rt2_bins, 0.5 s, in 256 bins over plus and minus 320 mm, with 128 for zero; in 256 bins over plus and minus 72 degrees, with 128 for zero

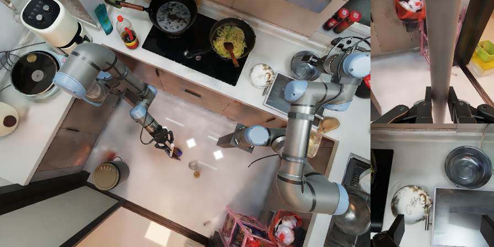R 376 -546 1246, 51 1 -86, 1 -100 0, 88. L -259 -63 954, -35 -76 -55, -93 36 9, 21. Camera -243 -147 2030, 14 6 -99, 40 -92 0

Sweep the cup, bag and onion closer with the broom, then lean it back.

0 128 128 128 128 128 128 0 157 116 128 128 127 128 255
